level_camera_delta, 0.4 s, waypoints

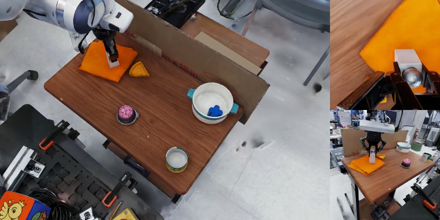R -177 739 574, 0 100 0, -37 0 93, 31. Camera 792, 0 90 44, 100 0 0

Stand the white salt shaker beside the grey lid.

R501464493500500500470
